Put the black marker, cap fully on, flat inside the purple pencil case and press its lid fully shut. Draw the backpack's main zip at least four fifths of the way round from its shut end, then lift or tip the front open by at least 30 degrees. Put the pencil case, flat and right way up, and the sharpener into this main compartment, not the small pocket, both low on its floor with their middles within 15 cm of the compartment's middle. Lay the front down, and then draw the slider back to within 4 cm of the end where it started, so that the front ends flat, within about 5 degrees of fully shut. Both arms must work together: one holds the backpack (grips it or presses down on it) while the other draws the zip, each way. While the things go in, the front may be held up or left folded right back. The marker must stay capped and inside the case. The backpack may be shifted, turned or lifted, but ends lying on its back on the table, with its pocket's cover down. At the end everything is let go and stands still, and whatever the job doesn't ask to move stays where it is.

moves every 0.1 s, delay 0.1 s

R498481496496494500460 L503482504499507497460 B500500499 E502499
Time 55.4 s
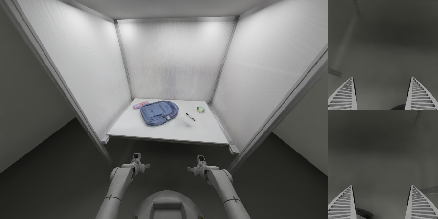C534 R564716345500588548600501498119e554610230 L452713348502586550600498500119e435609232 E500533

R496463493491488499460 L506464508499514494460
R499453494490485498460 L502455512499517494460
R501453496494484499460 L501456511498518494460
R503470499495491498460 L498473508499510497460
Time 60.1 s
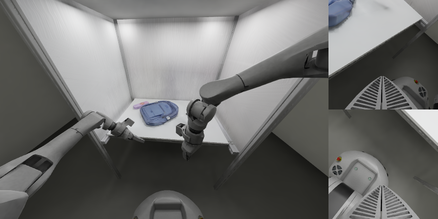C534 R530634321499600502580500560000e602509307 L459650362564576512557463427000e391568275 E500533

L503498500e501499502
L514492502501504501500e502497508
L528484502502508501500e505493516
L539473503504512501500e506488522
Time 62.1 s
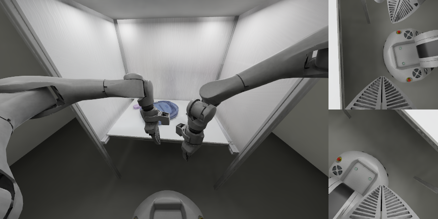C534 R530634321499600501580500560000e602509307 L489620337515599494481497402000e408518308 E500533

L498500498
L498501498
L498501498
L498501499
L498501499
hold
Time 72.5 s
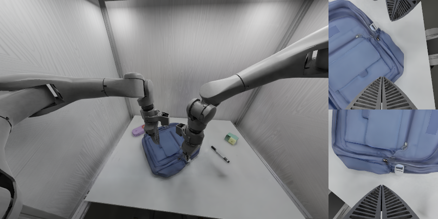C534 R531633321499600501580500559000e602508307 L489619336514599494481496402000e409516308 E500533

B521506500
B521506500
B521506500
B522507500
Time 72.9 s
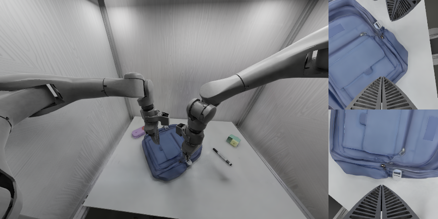C533 R530633325499600501580500560000e601509311 L488620340514599494481496402000e408516312 E500533

B522507500
B522507500
B522506500
B521506500
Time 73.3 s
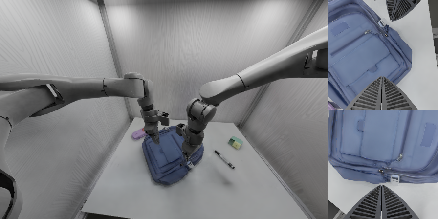C534 R528633321499600501581500559000e600509307 L486620337514599493481496402000e406516309 E500533

B521506500
B516505500
B512504499
B507503500
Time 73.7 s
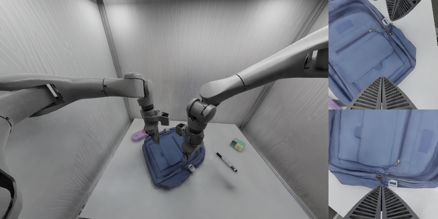C533 R529631323499600501580500560000e601507308 L487618338514599494482496402000e407514309 E500533

hold
hold
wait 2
R500504499500500500525 L500506499
R499509499500501500525 L499512499
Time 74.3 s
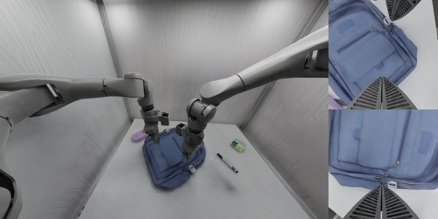C533 R529631322499600501580500560007e601507308 L487618337514599494482497402000e408514309 E500533

R499512499500501500518 L499516498
R501512498e492496504 L500516499499500501500e506495503
R501512498e491495504 L500516499e507493504
R499509503 L503510504
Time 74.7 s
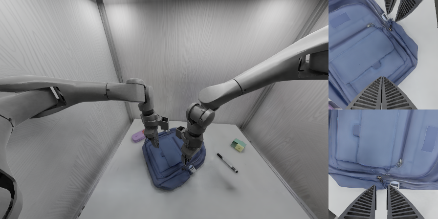C533 R529636321499600501581501559023e599508309 L486625336513599493483495402000e409515309 E500533

R499506502 L502507501
R500508499 L502510498
R500510499500501499500 L502513498499500500500
R500512499e492502505 L501516498e506501504
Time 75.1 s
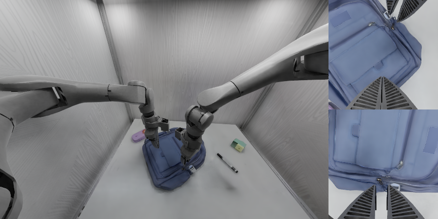C533 R528639321499600502581500559023e598508310 L487628336513599492483495402000e410515310 E500533

R500513499 L501516499e506501504
R500512499 L503512501500501500500
R500512499 L502513499
R500508499 L502510498
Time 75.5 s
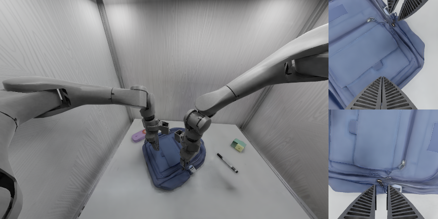C533 R528643320500600502581499559023e596510312 L486634336512599492483494402000e411517311 E500533

R500507500 L502510499499500500500
R500509500499501500500 L502511500
R500510499 L502512499
R500509499e495500503 L502511499
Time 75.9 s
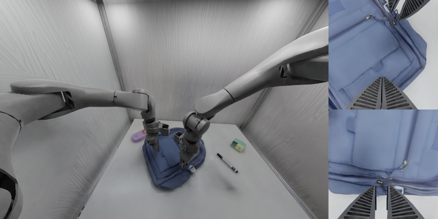C533 R528646320500600501582500558024e595511313 L486638336512599491484493402000e412519312 E500533

R500508500e495499502 L501511499
R500506502 L501510499e504500502
R500505502 L502509499e505498502
R500506500 L503504501500501500500
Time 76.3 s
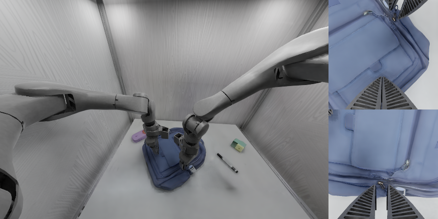C533 R527648320500600500582500558024e594512314 L486642335511599491484493402000e413520313 E500533

R500506500 L503504500
R501505500 L503505500
R501505500 L502505499
R500504501 L501505498
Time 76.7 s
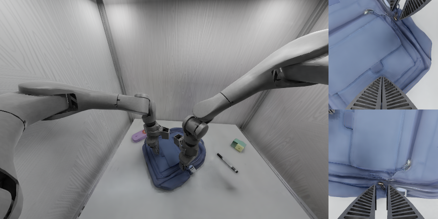C533 R527650320500600500582500558024e593513314 L486644336511599490483492402000e414520313 E500533

R500503501 L502504499
R501502501 L502504500
L501504500
L501505500
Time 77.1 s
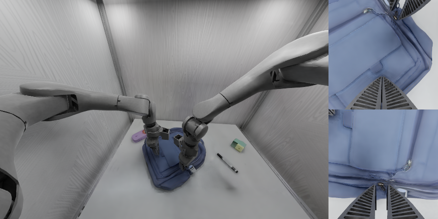C533 R527651320500600500581500558024e593514314 L486645336511599490483492402000e414521314 E500533

L501504500
L502504500
L502504500
L502504500
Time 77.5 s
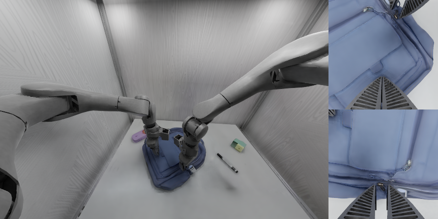C533 R527651320500600501582500558024e593514314 L486646336511599490484492402000e415521314 E500533

L501504500
L501504500
L501505500
L501505500e503498501
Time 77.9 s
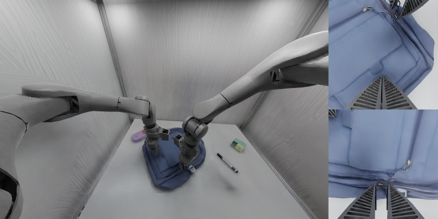C533 R527651320500600501582500558024e593514314 L486646336511599490483492402000e415521314 E500533

L501505500e503498501
L501503501
L501503501
L501503500
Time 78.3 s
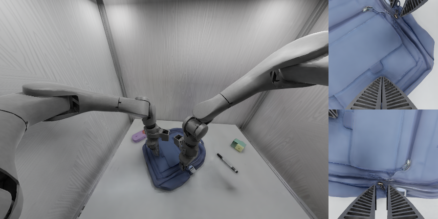C534 R531657317500600501581500558024e597520312 L489653333511599490483492402000e419527311 E500533

L501503500
L501503500
L501503500
L501503500
L501503500
L501503500
L501503500
R500502501 L500503500
R500503501 L500504500
R500504501 L499504499
R500504501 L499504499
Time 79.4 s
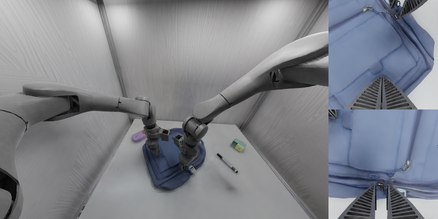C534 R531658318499600501582500558024e597520312 L490654333511599490483492402000e419527311 E500533

R501504501 L499504499
R501503501 L499504499
R500503500 L499504499
R500503499 L499504499
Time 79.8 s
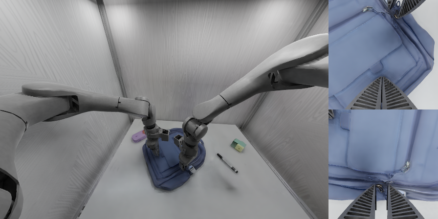C534 R531659319499600501582500558024e596521312 L489654334511599490483492402000e418527311 E500533

R500503499 L499504499
R500503500 L499504499
R500504500 L499504499
R500504499 L499504499
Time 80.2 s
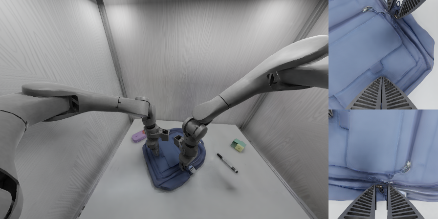C534 R531660319499600501582500558024e596522312 L489654334511599490483492402000e418527311 E500533

R500503499 L499504499
R500503499 L499504499
R500503500 L499504499
R500502500 L499504499
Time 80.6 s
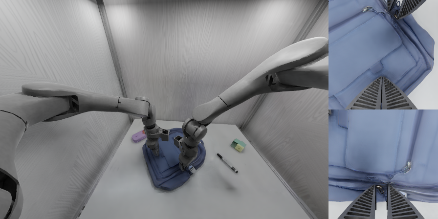C534 R531661319499600501582500558024e596522312 L489654334511599490483492402000e418527311 E500533

L499504499
L499504499
L499504499
L499504499
L499504499
L499504499
L499504499
R505500502500499500495 L499504499
R510500505501498501495 L499504499
R515499508501498500495 L499504499
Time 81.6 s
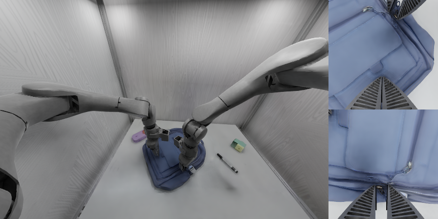C534 R532661319498600501581501559020e597522312 L489654334511599491483493402000e418527311 E500533

R516498508 L499504499
R513497509501498501500 L499504499
R514497510 L499504499
R514496509501498500500 L499504499
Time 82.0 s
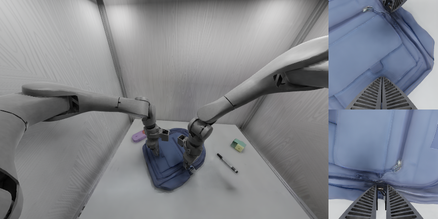C534 R538661322498600502579500561018e601521309 L490654334511599491483493402000e418527311 E500533

R513497509 L499504499
R513497509501498501500 L499504499
R514496509 L499504499
R514495508501499501500 L499504499
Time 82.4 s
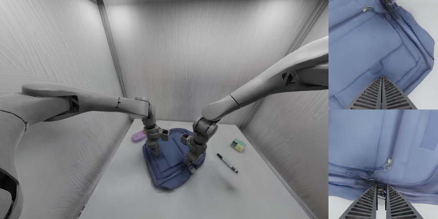C534 R543660325497600503578501563018e605520307 L490654334511599491483493402000e418527311 E500533

R513496508502498500500 L499504499
R514496507502498500500 L499504499
R514496507501498501500 L499504499
R514496507501498501500 L499504499
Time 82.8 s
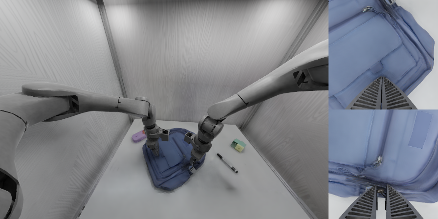C534 R548659327495600505576500566018e609519303 L490654334511599491483493402000e418527311 E500533

R514495507 L499504499
R514495508501497500500 L499504499
R513495509501495500500 L499504499
R514496510502495500500 L499504499
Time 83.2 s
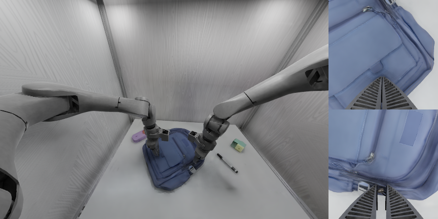C534 R553658329495600506572500569018e613517300 L490654334511599491483493402000e418527311 E500533

R514496510502495500500 L499504499
R513495509502490500500 L499504499
R513495509502485500500 L499504499
R512495510502483499500 L499504499
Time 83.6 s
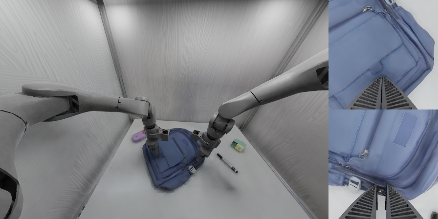C534 R558657332493599508561498579018e615516297 L490654334511599491483493402000e418527311 E500533

R512494510502483499500 L499504499
R512494511502483499500 L499504499
R511494512502483499500e507499493 L499504499
R508494514502483499500e507501494 L499504499
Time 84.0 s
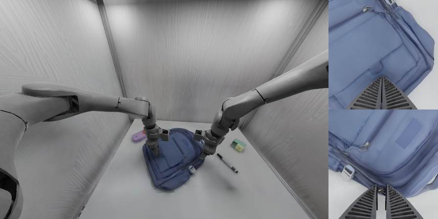C534 R563656336492599508538495592018e617513295 L490654334511599491483493402000e418527311 E500533

R507495513502484499500 L499504499
R506495514503485499500 L499504499
R504495515503486500500 L499504499
R501494516503485500500 L499504499
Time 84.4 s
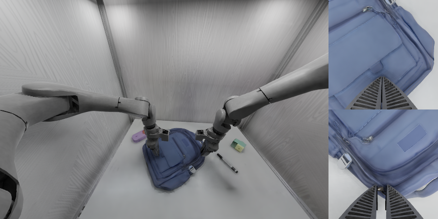C534 R565655339492599509516493598018e618513293 L490654334511599491483493402000e418527311 E500533

R499494518503483500500e502501499 L499504499
R497494519503485500500e503505499 L499504499
R496496518503490500500 L499504499
R496497516502490500500 L499504499
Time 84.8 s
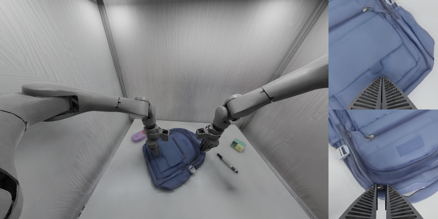C534 R566653345491599511495489599018e618512293 L490654334511599491483493402000e418527311 E500533

R497497514501491500500 L499504499
R496498514501493500500e502508501 L499504499
R496499515502495500500e503510501 L499504499
R497500515502497501500 L499504499
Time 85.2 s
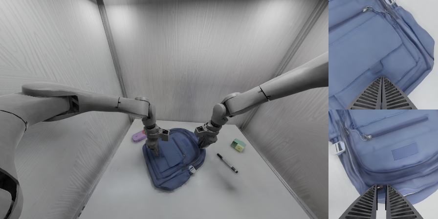C534 R564652351490599512484487598018e617513294 L490654334511599491483493402000e418527311 E500533

R496499515501496501500 L499504499
R494497516502495501500 L499504499
R493497517502495500500 L499504499
R493497516502495500500 L499504499
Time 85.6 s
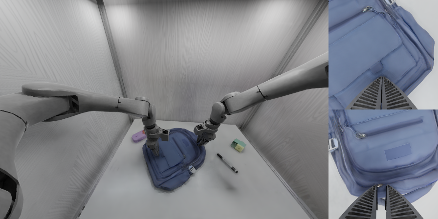C534 R564651356489599512478485597018e617515295 L490654334511599491483493402000e418527311 E500533

R492498517502494501500e499508504 L499504499
R492498516502495501500e499509504 L499504499
R491498515501496501500 L499504499
R491498515501495501500 L499504499
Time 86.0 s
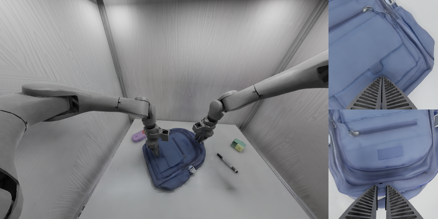C534 R562651361488598514472484594018e616516297 L490654334511599491483493402000e418527311 E500533

R491498516502494501500 L499504499
R491498516502495501500 L499504499
R491498516502495500500 L499504499
R490498516502495500500 L499504499
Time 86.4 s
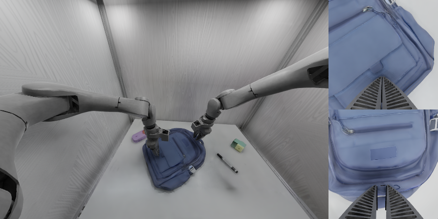C534 R560650367488598515465482592018e613517299 L490654334511599491483493402000e418527311 E500533

R490498516501495500500 L499504499
R491498516501494500500 L499504499
R491498516501494499500 L499504499
R491497515501495499500 L499504499
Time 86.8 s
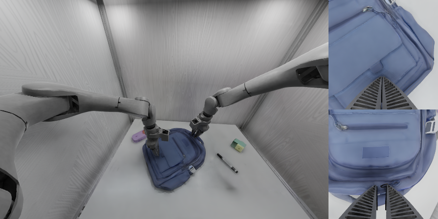C534 R559650373488598515458481589018e610518302 L490654334511599491483493402000e418527311 E500533

R491497515501495499500 L499504499
R490498515501495500500 L499504499
R488498515501494500500 L499504499
R488499514501494499500 L499504499
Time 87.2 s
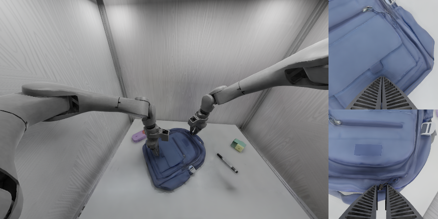C534 R556649378489598515452481585018e607519306 L490654334511599491483493402000e418527311 E500533

R488499513501495499500 L499504499
R488499512501492499500 L499504499
R488499512502489498500 L499504499
R487500512502489498500 L499504499
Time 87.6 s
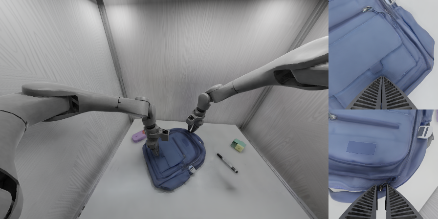C534 R553648383490598516442481579018e602521309 L490654334511599491483493402000e418527311 E500533

R487499512501487498500 L499504499
R488499510501484498500 L499504499
R488500510502483498500 L499504499
R488500510502484497500 L499504499
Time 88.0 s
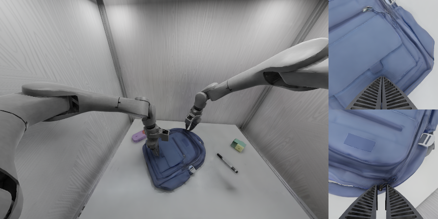C534 R550648387491598517426482565018e598522311 L490654334511599491483493402000e418527311 E500533

R487500509501484497500 L499504499
R486499509501483498500 L499504499
R485500507501483498500 L499504499
R484501506502484498500e483501508 L499504499
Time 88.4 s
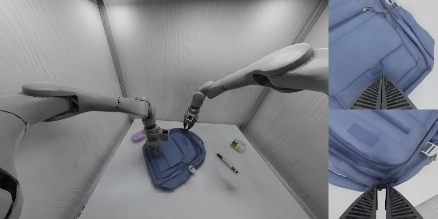C534 R547648390492598517412486545018e593524314 L490654334511599491483493402000e418527311 E500533

R483501506502484498500e483501508 L499504499
R485500505501483497500 L499504499
R484500504501483497500 L499504499
R482501503501484497500 L499504499
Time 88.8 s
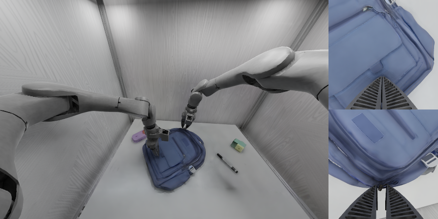C534 R543648392493598517403490522018e586525316 L489654334511599491483493402000e418527311 E500533

R482501502501484498500 L499504499
R482502501501484498500 L499504499
R481502501501485498500 L499504499
R479502501501486498500 L499504499
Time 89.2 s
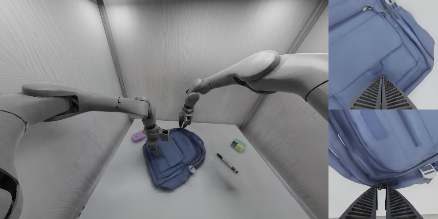C534 R539648393494598518400494500018e581527318 L489654334511599491483493402000e418527311 E500533

R483501500500490499500 L499504499
R483502498500493499500 L499504499
R482503497500493499500 L499504499
R480503497500493499500 L499504499
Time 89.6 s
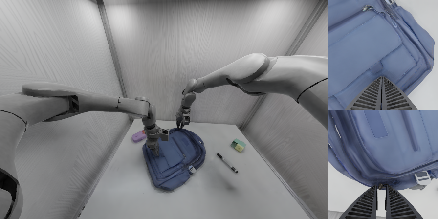C534 R534649393495598518401498488018e576528319 L489654334511599491483493402000e418527311 E500533

R480503496500493499500 L499504499
R480503496500493499500 L499504499
R480503496500493499500 L499504499
R481503495500493499500 L499504499
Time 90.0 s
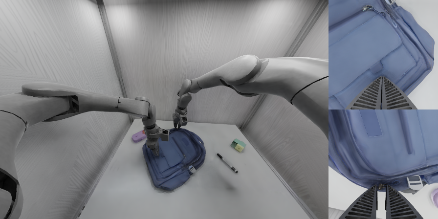C534 R528650393497598519402501478018e571529320 L489654334511599491483493402000e418527311 E500533

R482503495500494500500 L499504499
R486502496500496500500 L499504499
R487502495499496500500 L499504499
R487502495500496500500 L499504499
